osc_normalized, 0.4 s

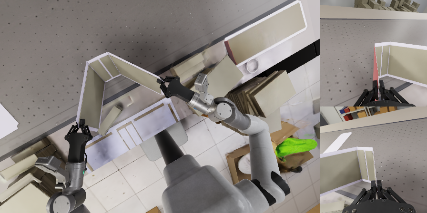R 485 -86 262, 80 53 -28, 44 -84 -30, 3. L 484 234 264, 79 -49 -36, -39 -87 31, 4. Camera 522 8 810, -23 -9 -97, -44 -88 19

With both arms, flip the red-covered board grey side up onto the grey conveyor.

[0.173, 0.011, 0.021, -0.033, 0.218, -0.118, 1.00, 0.189, -0.136, 0.019, -0.009, 0.153, 0.103, 1.00]
